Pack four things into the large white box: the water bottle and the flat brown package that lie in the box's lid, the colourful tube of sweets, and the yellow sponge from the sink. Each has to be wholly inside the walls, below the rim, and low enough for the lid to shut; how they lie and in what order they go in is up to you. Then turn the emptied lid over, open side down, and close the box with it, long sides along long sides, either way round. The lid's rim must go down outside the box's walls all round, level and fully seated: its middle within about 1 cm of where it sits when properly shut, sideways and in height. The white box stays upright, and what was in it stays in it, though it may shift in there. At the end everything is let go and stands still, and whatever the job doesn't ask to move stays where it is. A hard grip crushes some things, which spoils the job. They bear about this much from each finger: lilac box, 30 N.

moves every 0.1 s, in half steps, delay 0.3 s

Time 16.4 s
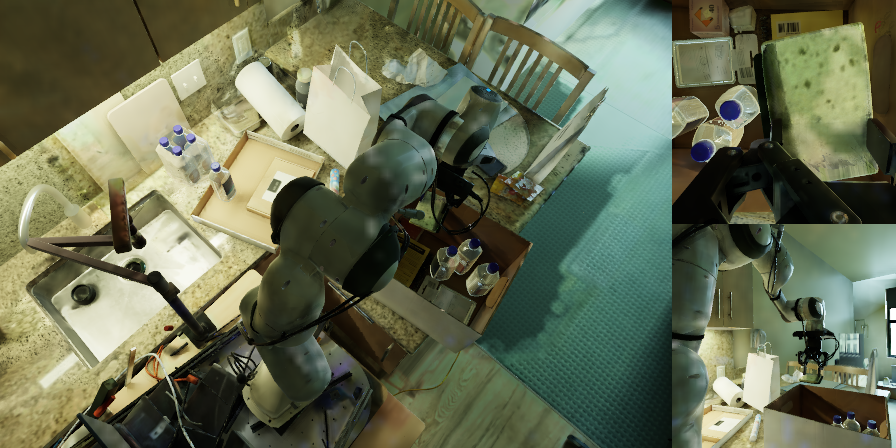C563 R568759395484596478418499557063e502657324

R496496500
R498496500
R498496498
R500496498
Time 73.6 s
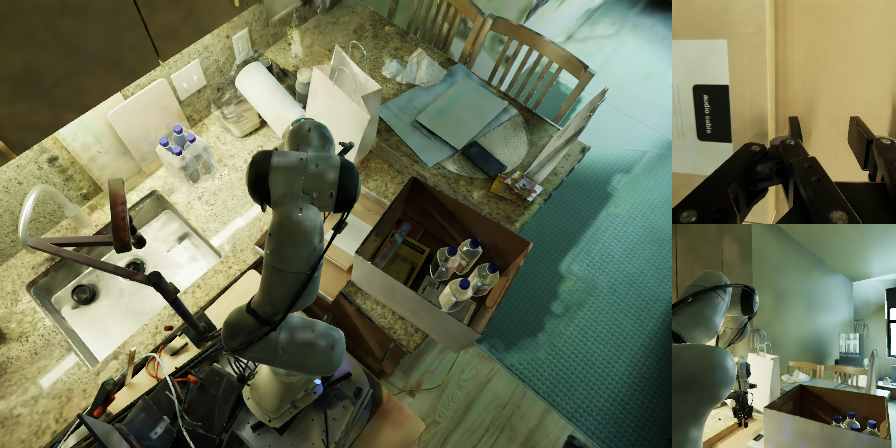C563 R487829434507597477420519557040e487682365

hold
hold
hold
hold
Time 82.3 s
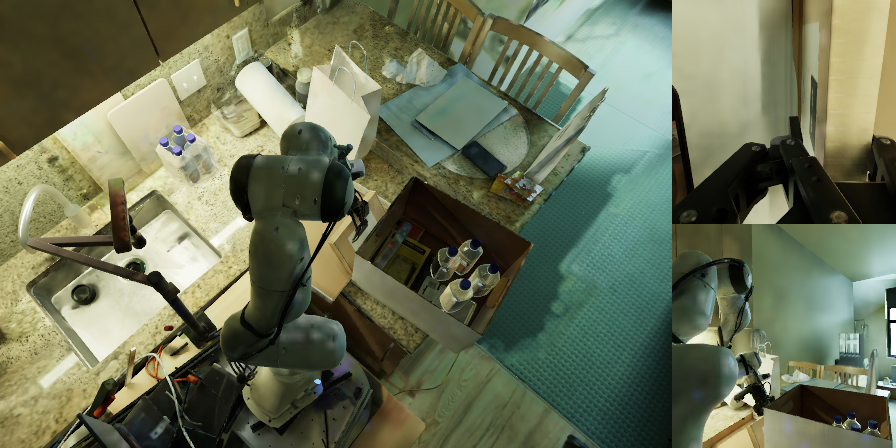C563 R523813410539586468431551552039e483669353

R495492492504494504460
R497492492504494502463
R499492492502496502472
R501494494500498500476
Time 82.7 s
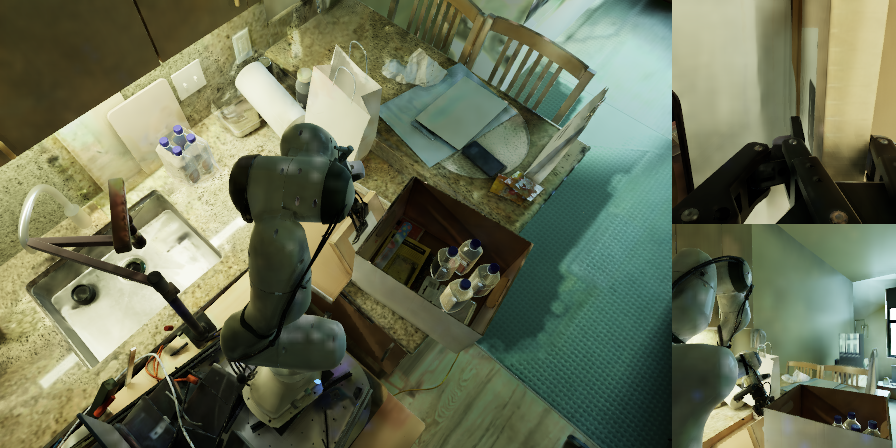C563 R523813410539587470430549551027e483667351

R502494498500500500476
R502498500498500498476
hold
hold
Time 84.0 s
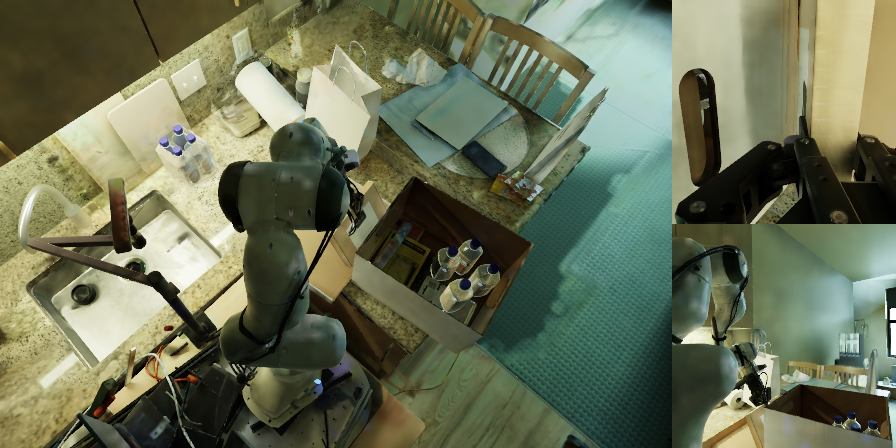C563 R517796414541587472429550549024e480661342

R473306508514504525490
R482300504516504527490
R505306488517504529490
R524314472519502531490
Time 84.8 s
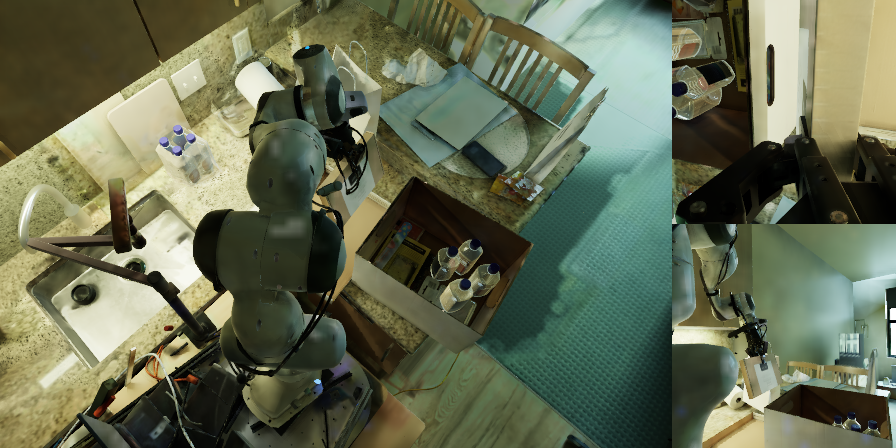C563 R516741415524596483422530555023e479650311

R628498397503502508490
R630504398505500506490
R629520409506500503490
R625534417508500501490
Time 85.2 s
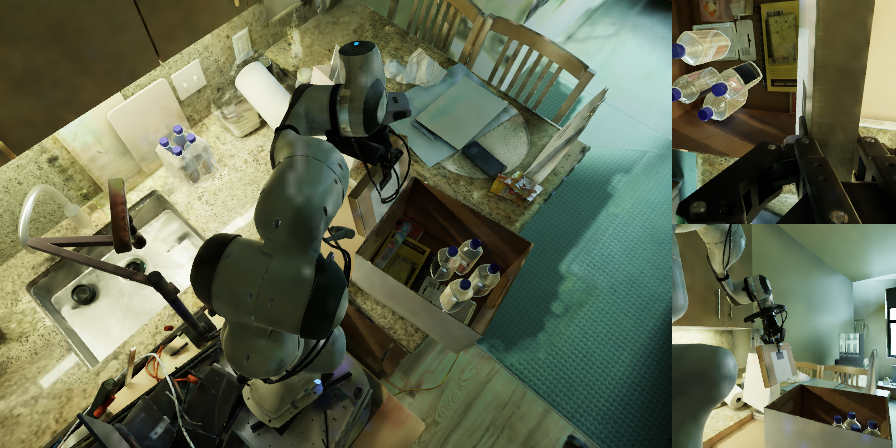C563 R536733399519597484421525556023e480649299

R592574444506498499490
R560606471506498497490
R526632496
R511644511
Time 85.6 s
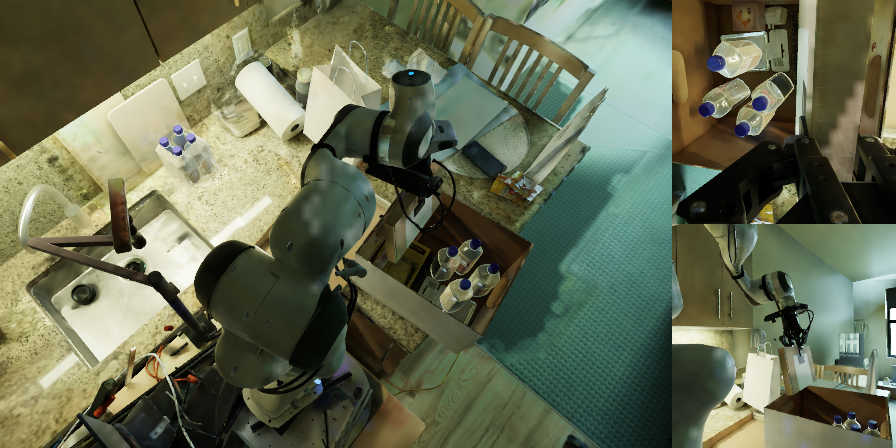C563 R556738383516598485421522557023e481649295

R508648517
R512648517502504496490
R515646517501506494490
R517646517501506494490
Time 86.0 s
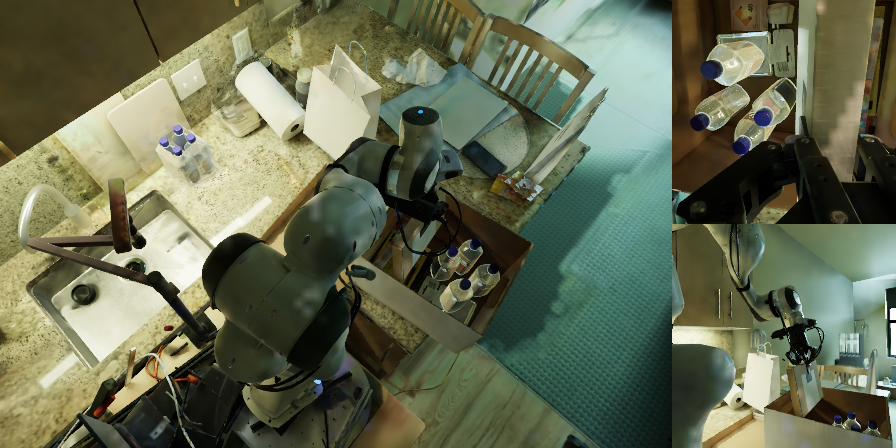C563 R557758380516598486419521554023e483649299

R515640517504506496490
R514634519504506496490
R510614521504506496490
R506596524502506496490
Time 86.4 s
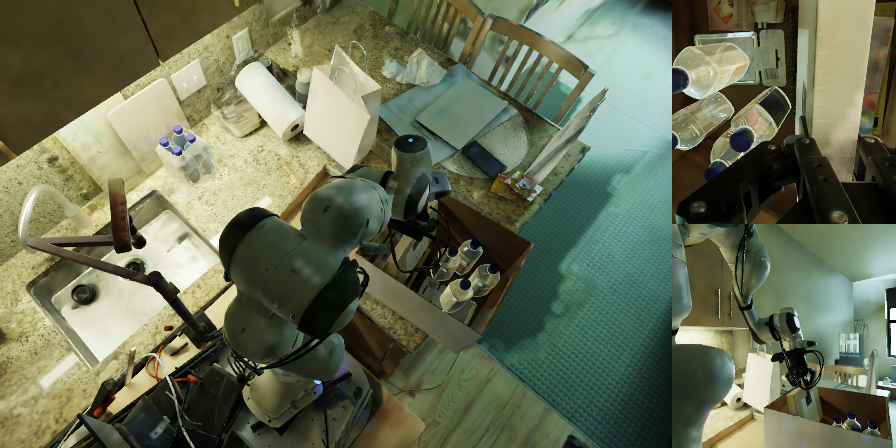C563 R557779381516598486419521554023e487650310

R508562521502506496490
R508534519502506496490
R510514519504506496490
R510504519504506496490
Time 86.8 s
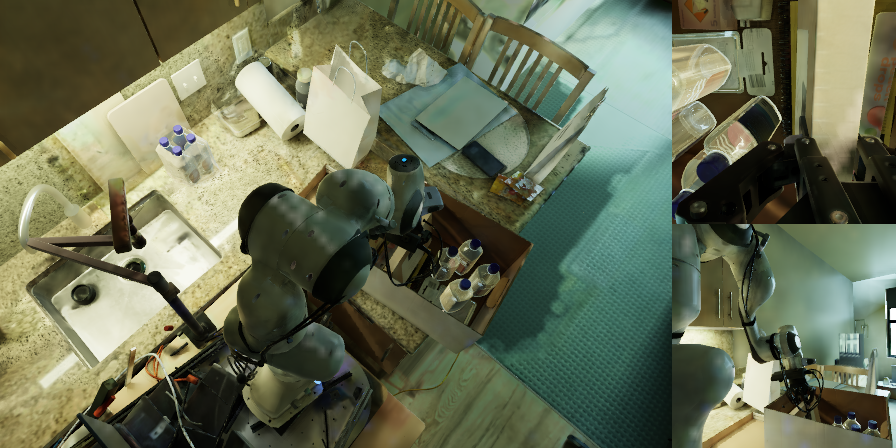C563 R556795381516598485419522554023e490653320

R510502519504506496490
R510500519504506496490
R510502517504504498533
R509502513502504498533
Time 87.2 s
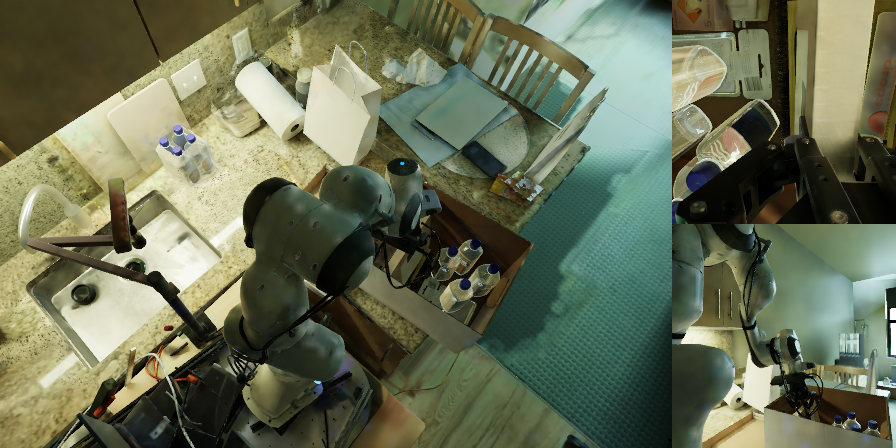C563 R556796381517597485419522554023e491654323

R509504507502502500533
R506504503500502500525
R502504500500500500516
R498504498500500500507
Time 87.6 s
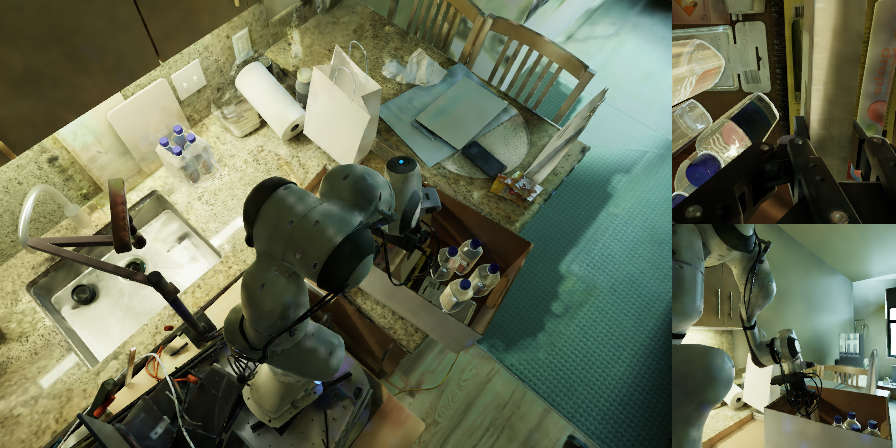C563 R557796384518597487420522556040e492654323

R496502498
hold
hold
hold
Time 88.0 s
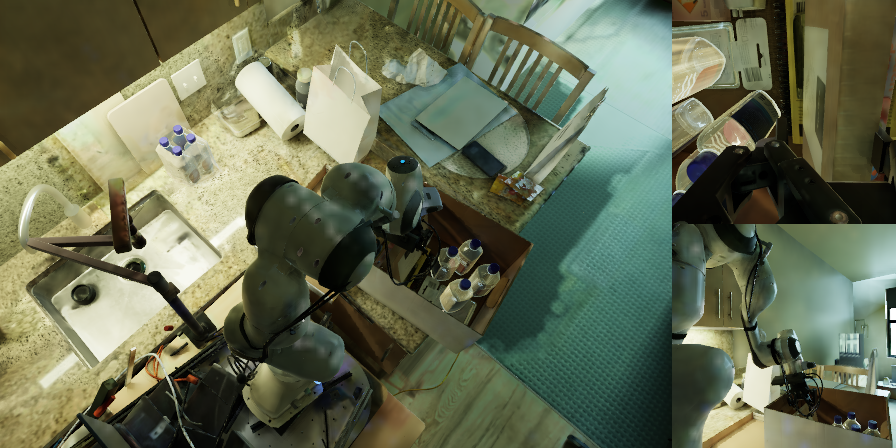C563 R558796384518597486421522557056e492654324

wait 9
R502460498
R502424498
R500368498
R494324497
R450328522501498506506
R404352548503496512506
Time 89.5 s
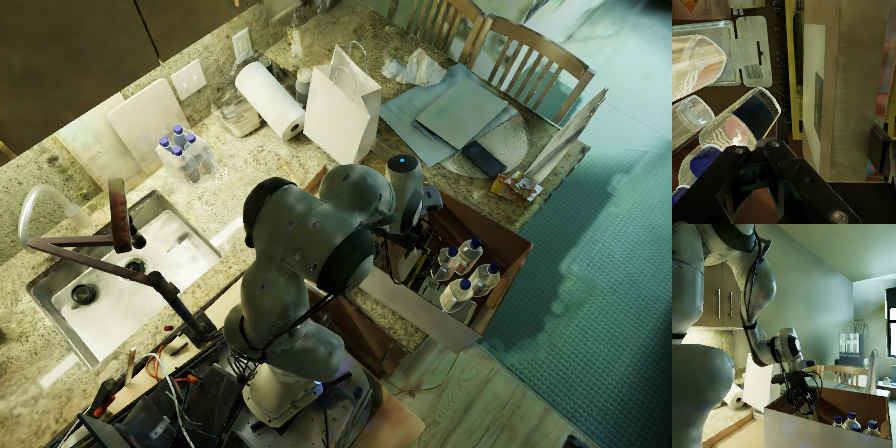C563 R558791384518597487421522557056e490653319

R354412575506496518512
R327462593506496520506
R318496600506498520511
R318510600504500520506
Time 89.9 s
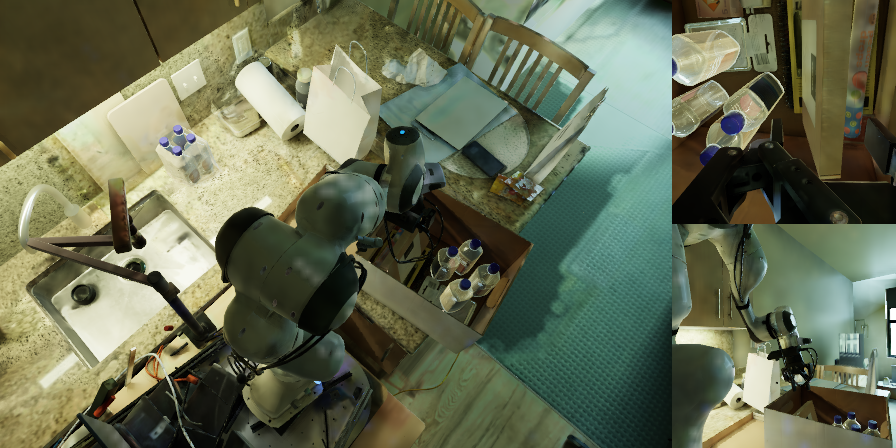C563 R550768390517598491421519558063e483650307

R322514600504502520513
R326514603504502520508
R331526609504502520513
R335538613506502520507
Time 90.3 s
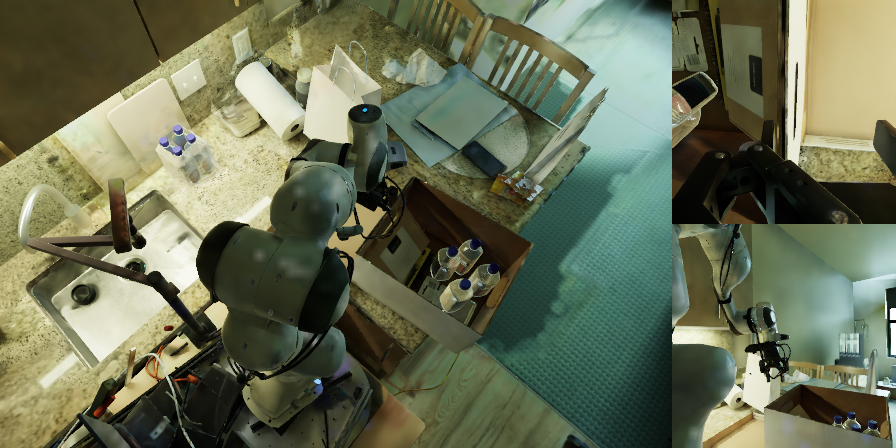C563 R523767404510599496418511557075e480649306

R345566612503502516507
R353592607501502512500
R364618600499502508500
R372636595497502508500
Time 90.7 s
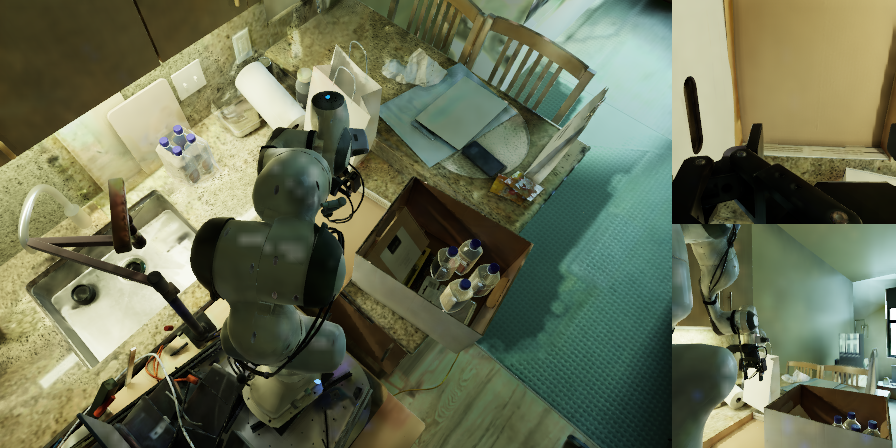C563 R498770418503600500418502557088e478650314

R381646591497504506500
R389646588497504506500
R408626576496502504500
R427604566
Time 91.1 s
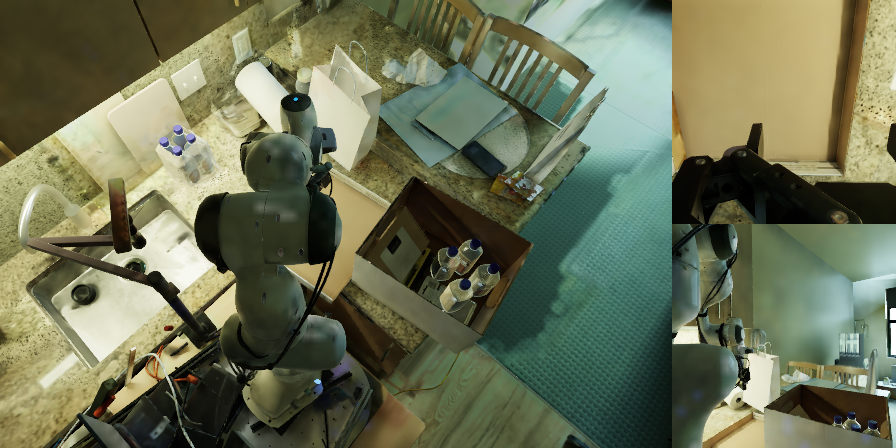C563 R479786429501600501418500557088e476655329

R456568550
R477538536
R490518525
R495508516
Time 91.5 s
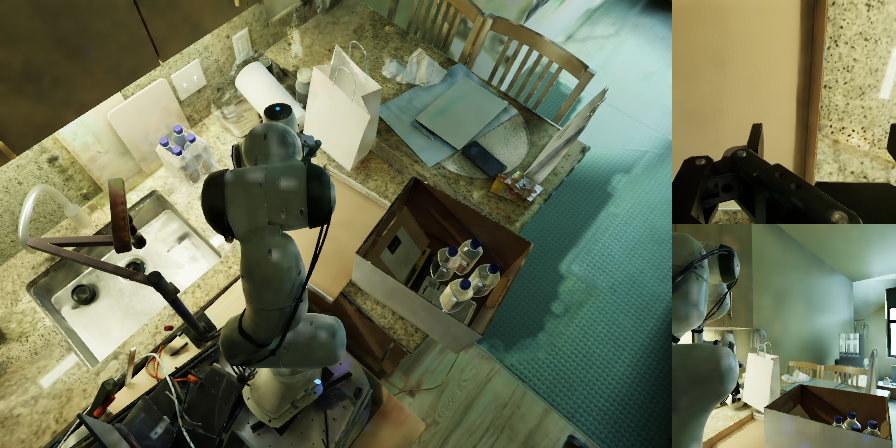C563 R467802437500600500418499557088e475662344

R495508512
R495510506
R496510502
R496508498
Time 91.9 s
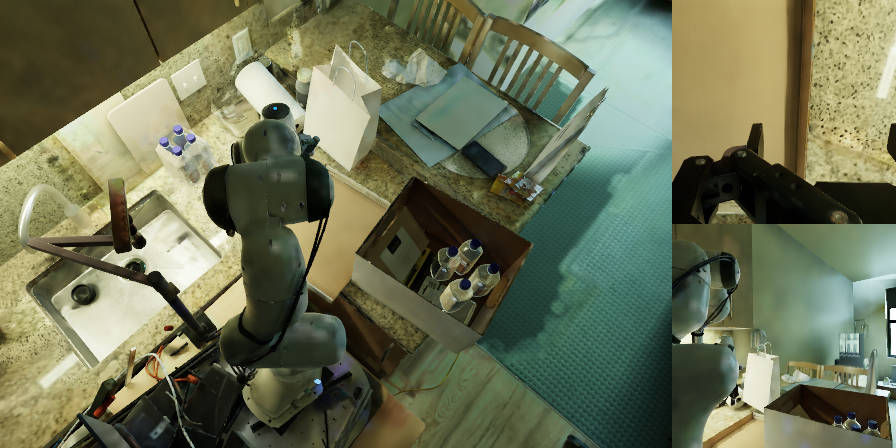C563 R466803440499600501418499557088e474664347

R498504498
hold
R502496496
R502496496
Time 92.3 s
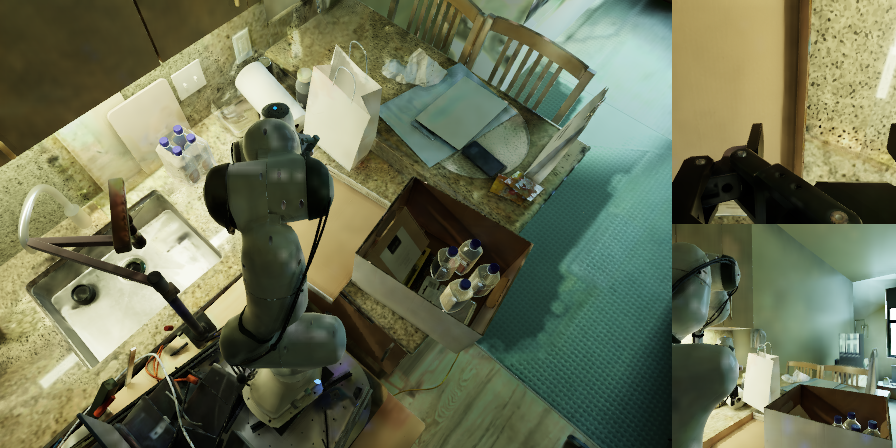C563 R465804440499600500418499557088e474665349

R502496496
R502496496
R502496498
R502496498
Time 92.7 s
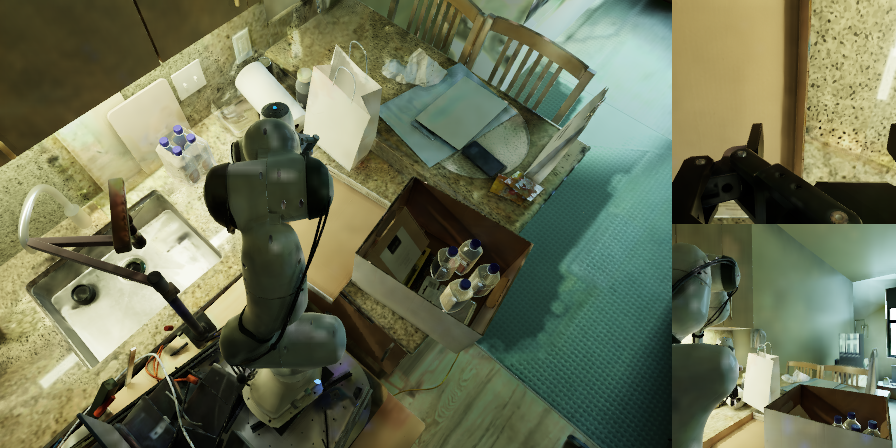C563 R465804440499600500418500557088e474665349

R500496498
R500496498
R500496498
R500496498
R500496498
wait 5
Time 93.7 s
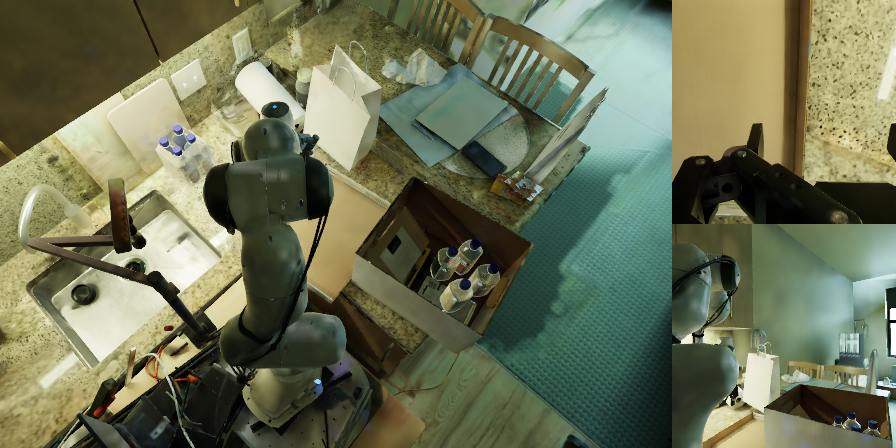C563 R466804440500600500418500558088e474665349

R500534496500500500486
R502566496500502500486
R502608498500502500468
R502642504502502502478
R501656510504502502468
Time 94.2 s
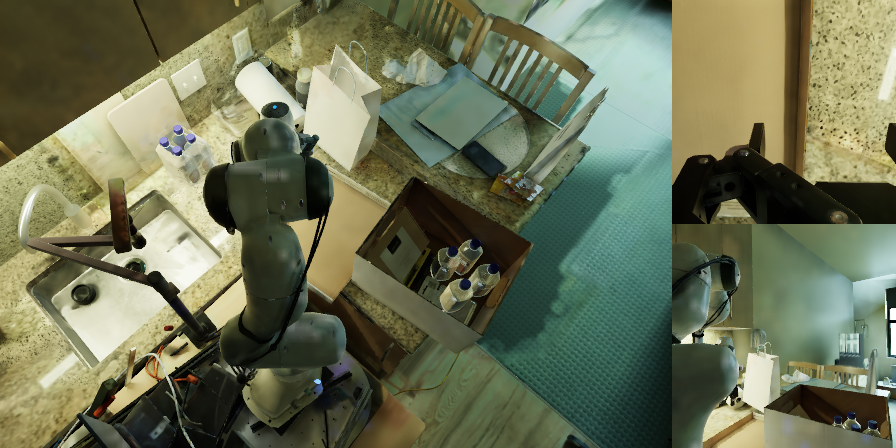C563 R466805439500600498418501558076e474666350

R501656514504500502476
R500640520504500500480
R496624526504500500489
R494584529506500499492
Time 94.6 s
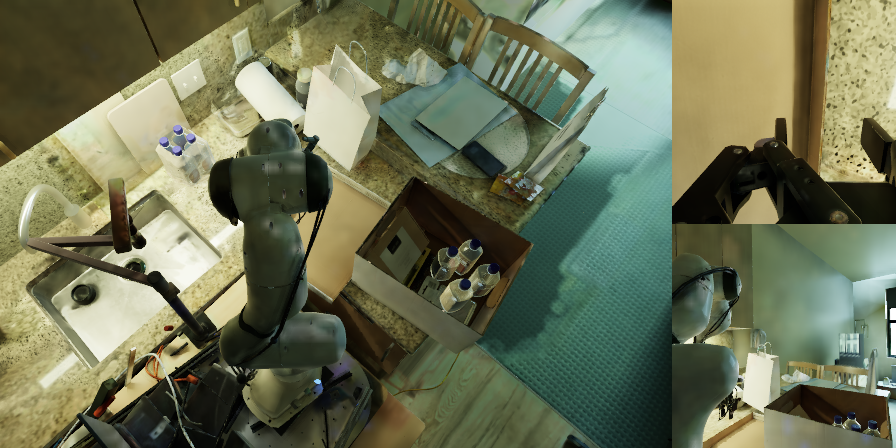C563 R467823436499600497419501558048e473673358

R494554529506500499500
R496528526506500499493
R498516524
R498512520506500501492
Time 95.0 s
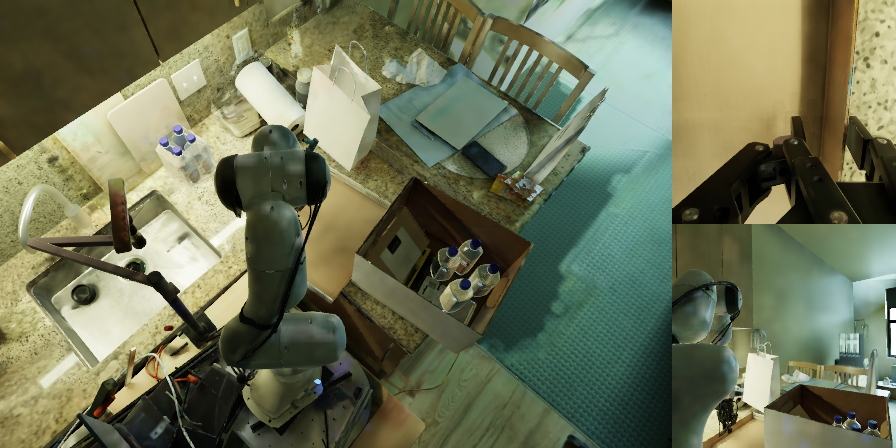C563 R466837436500600497419501558033e473681365

R497514516504500502495
R497516512504500502472
R499514508502500500476
R499510506502500500478
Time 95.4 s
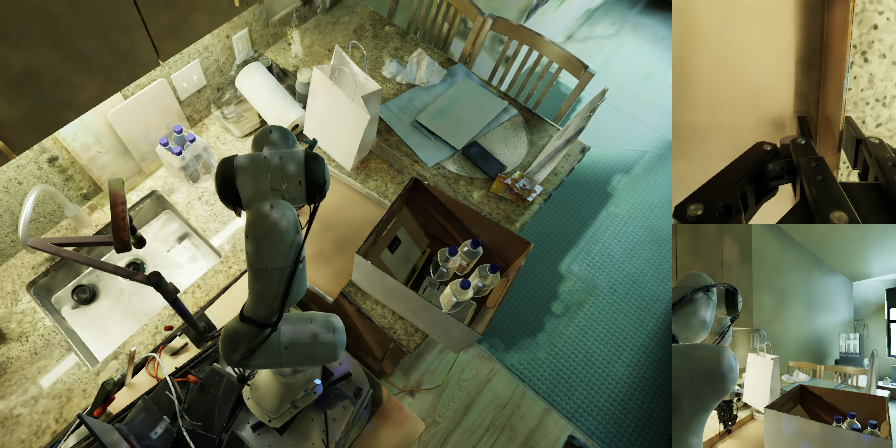C563 R466837438500600498419501558024e472683367

R498504504500500500488
R504502498
R504502496
R504502496
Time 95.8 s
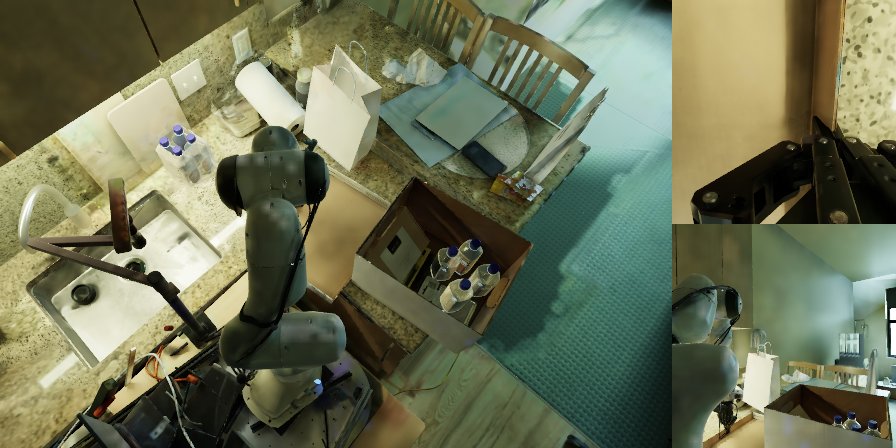C563 R466839440499600500419499558003e472684367

R504502496
R504502496
R504502496
R490474503496500496496
R477448510493500493496
R475402510493500493496
R477358510495500494496
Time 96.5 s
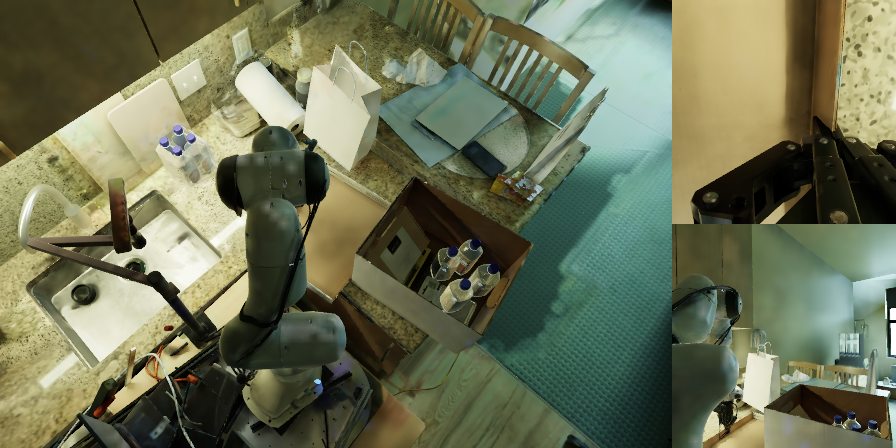C563 R466839440500600500419500558003e472684367

R484324501
R493352493
R497350484
R496350474
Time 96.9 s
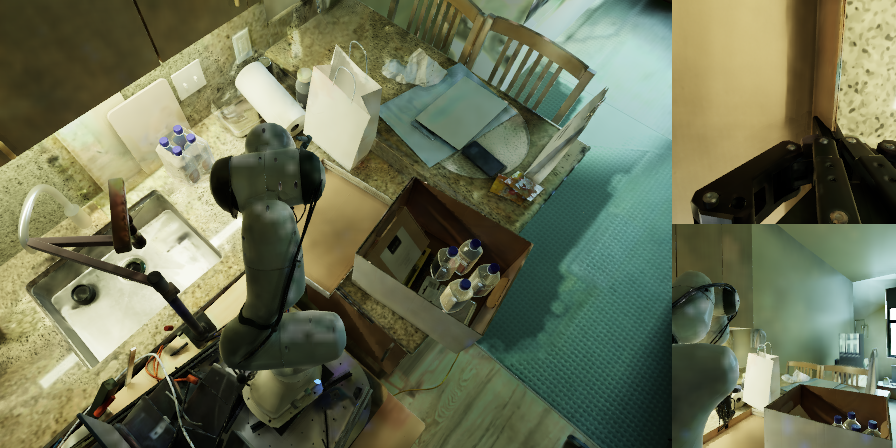C563 R463828443502600498419503558003e470680363

R493338470
R491324471
R489362469
R487360469
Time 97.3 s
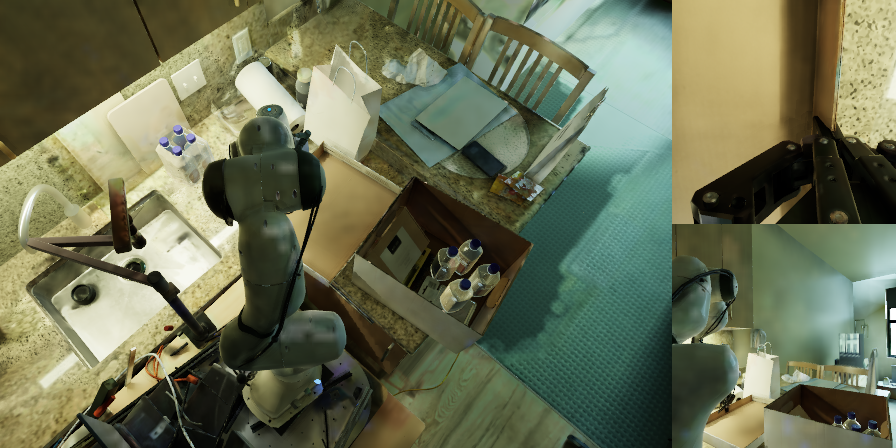C563 R464808445503600497419504559003e471670354

R485358469
R485344471
R491332463
R496326454498494504496
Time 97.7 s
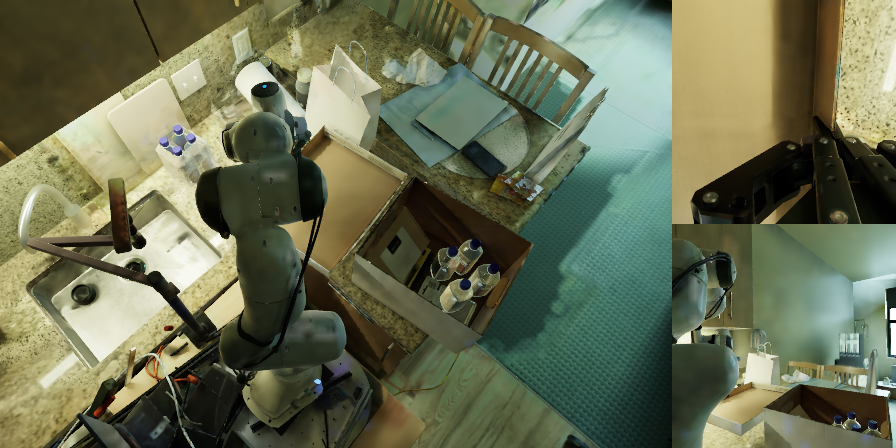C563 R465789444504600497419505559003e472662344

R506368431498484504496
R517410412499476506496
R525448395499470506496
R520474408499476506496
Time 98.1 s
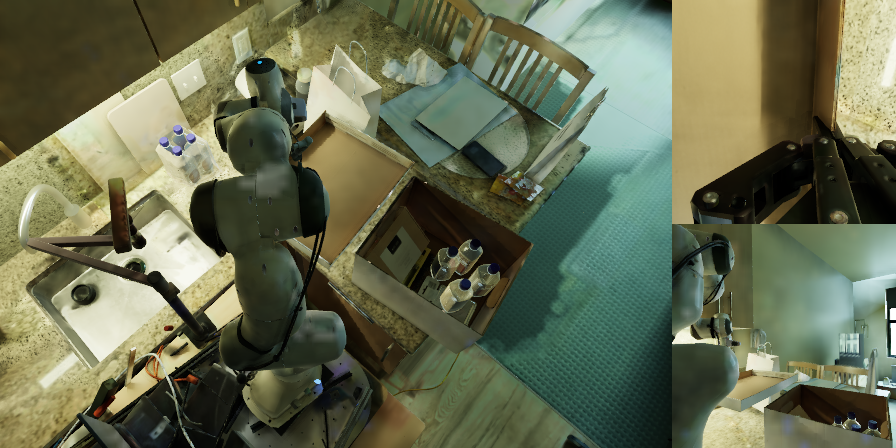C563 R466768442505600497419506558003e473656333

R520482402499476506496
R522482402501474506496
R525482395503472506496
R519482414505476506496
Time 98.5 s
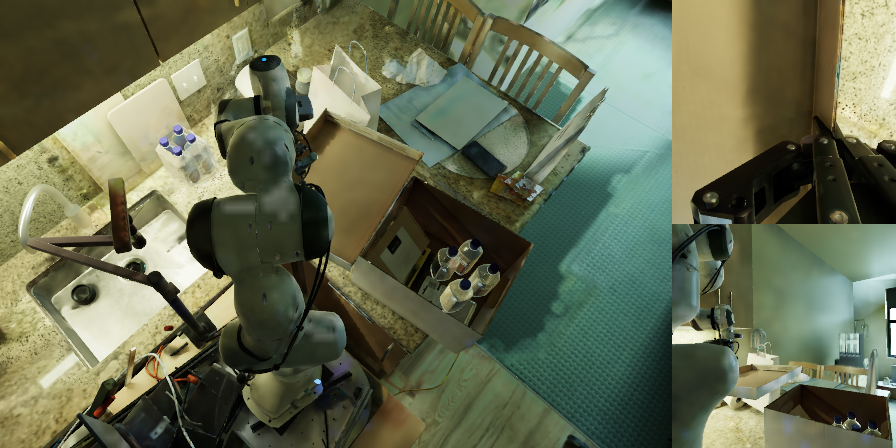C563 R471763431506600496413507550003e475652322

R523480414506474505496
R527482413506472505496
R536482407506470505496
R526484426508476503496
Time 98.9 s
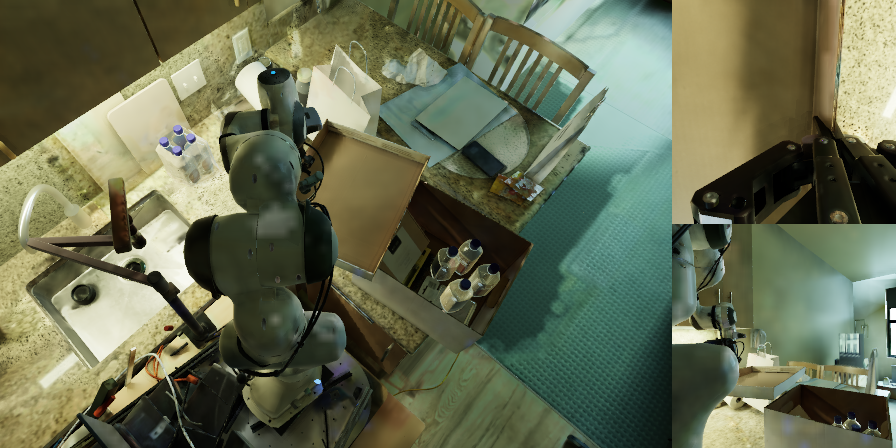C563 R476763420505600494409507541003e476650313

R530484425508470503496
R534484423508464503496
R535486423508462503496
R543486420508460503496
